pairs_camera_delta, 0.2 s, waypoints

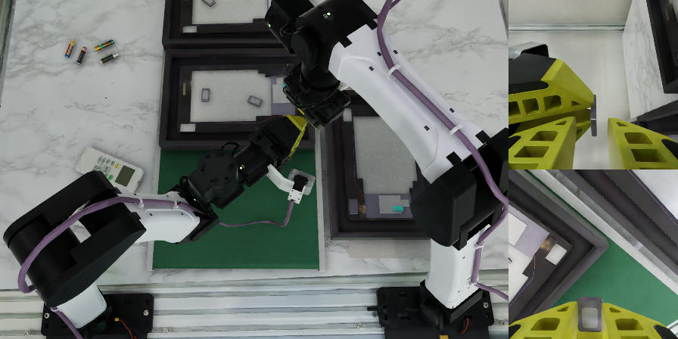R 97 -93 758, 2 31 95, 64 72 -26, 15. L 79 -76 761, 76 -61 21, 0 31 95, 20. Camera 856, -3 -30 -95

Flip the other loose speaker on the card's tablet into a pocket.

R: grip=-6 | L: grip=-20
